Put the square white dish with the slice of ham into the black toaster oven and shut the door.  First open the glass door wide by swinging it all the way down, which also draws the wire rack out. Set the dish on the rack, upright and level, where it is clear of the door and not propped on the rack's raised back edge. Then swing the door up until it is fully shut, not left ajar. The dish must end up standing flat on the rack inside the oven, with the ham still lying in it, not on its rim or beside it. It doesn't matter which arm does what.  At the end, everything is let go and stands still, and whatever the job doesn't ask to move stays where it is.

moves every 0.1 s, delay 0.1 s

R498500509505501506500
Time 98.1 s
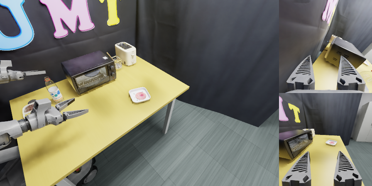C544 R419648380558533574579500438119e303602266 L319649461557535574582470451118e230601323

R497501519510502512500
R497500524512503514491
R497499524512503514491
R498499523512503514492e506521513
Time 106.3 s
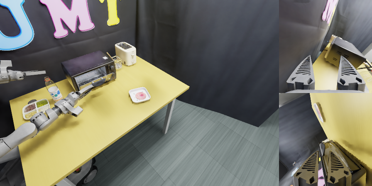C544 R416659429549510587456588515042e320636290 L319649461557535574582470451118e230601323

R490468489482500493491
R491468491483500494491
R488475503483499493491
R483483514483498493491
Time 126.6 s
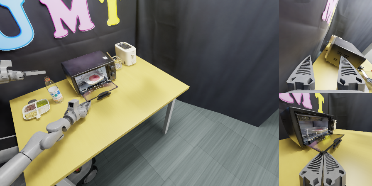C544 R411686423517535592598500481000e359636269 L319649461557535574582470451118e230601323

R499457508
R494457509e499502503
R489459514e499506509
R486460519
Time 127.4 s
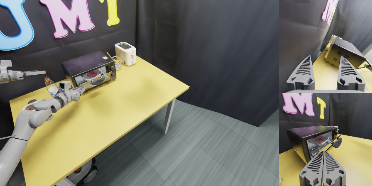C544 R403660435518536592598500481000e362640277 L319649461557535574582470451118e230601323

R490485516
R491488513
R491492512
R493493511
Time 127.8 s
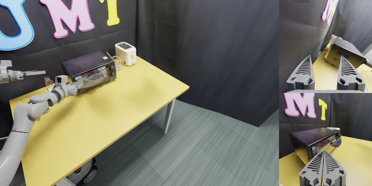C544 R398655441518535592598500481000e362644283 L319649461557535574582470451118e230601323

R497495506
R497496505
R496497505
R495497506
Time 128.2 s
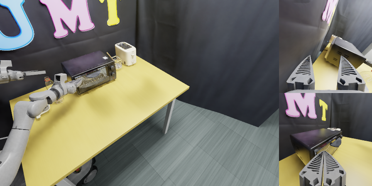C544 R396654443518535592598500481000e362645286 L319649461557535574582470451118e230601323

R497498504
R498498504
R497499504
R497499504
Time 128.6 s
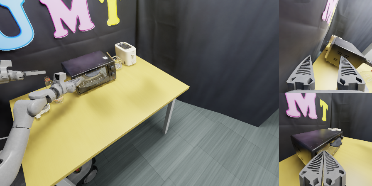C544 R395653445518534592598500481000e362645288 L319649461557535574582470451118e230601323

R496499504
R496499503
R497499502
R497499502
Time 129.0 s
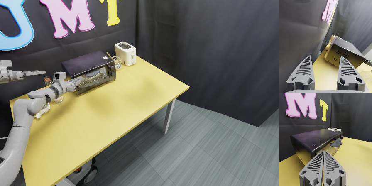C544 R395653445519535592598500480000e362645288 L319649461557535574582470451118e230601323

R497499502
R497499502
R497499501
R497499501
R497500501
R498500501
R497499501
R497499501
R497500501
R498500501
R501497487
R505495472
R502497472
R501499472499499500540
R504496468500499500540
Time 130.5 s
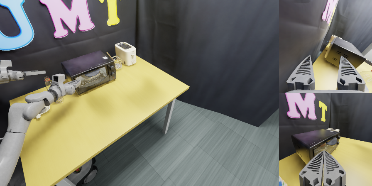C544 R398651436519534592598499480007e361642280 L319649461557535574582470451118e230601323

R502497469500499501540
R497501480499499502525
R498500484499499501540
R501497483500500501540
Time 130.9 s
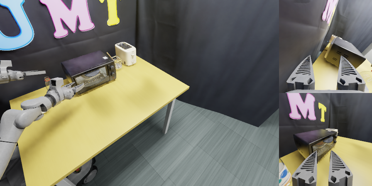C544 R400649426519534592598499481063e358636270 L319649461557535574582470451118e230601323

R500498484500500501540
R499499488500499501532
R499499490500499501518
R499499492500500501506
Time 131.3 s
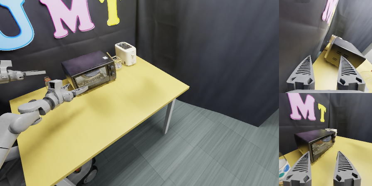C544 R402648420518534592598499481116e356632265 L319649461557535574582470451118e230601323

R499499494
R499498495
R500498495
R500498494
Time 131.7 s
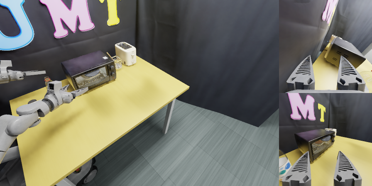C544 R402648418518535592598499481119e355630262 L319649461557535574582470451118e230601323

R499498495
R498498498
R498498500
hold
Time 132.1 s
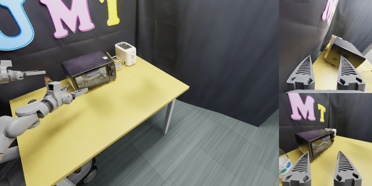C544 R403648416518535592598499481119e354629261 L319649461557535574582470451118e230601323

hold
hold
hold
hold
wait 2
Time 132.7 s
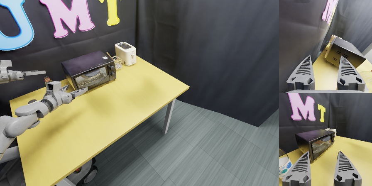C544 R402647416518534592598500481119e354629261 L319649461557535574582470451118e230601323

hold
hold
hold
hold
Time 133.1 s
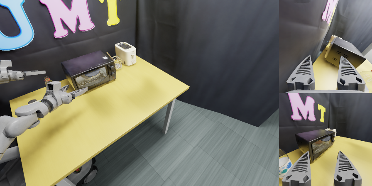C544 R402647416518534592598500481119e354629261 L319649461557535574582470451118e230601323

hold
hold
hold
hold
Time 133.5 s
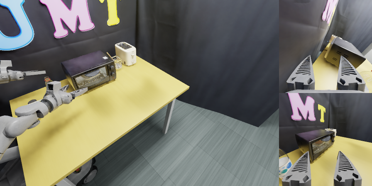C544 R402647416518534592598500481119e354629261 L319649461557535574582470451118e230601323

done
